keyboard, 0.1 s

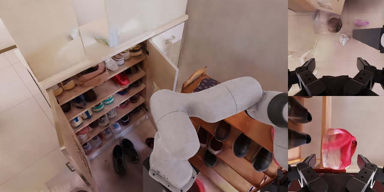R 637 828 312, 45 -1 89, -1 -100 -1, 85. L -582 548 184, 0 100 1, 66 1 -75, 85. Camera 862, 0 75 67, 100 0 0

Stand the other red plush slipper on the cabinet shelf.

R> d2 w4 x1
